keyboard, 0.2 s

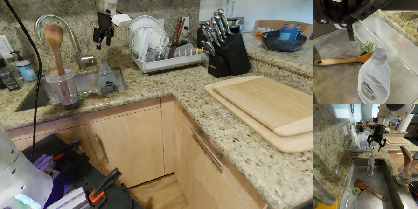R -292 180 846, -33 94 9, 27 0 96, 89. Camera 363, -3 55 84, 100 6 0

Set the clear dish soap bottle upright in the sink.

> x1
